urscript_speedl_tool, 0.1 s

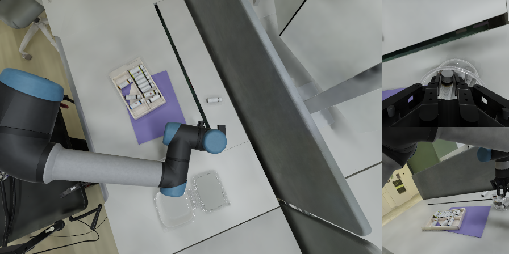R 36 819 107, -13 97 20, 5 21 -98, 21. Camera 887, 0 99 17, 100 0 0

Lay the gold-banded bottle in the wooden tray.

speedl(in_tool([-0.015, -0.020, -0.107, -0.02, -0.02, -0.02]), a=5)
rq_move(255)
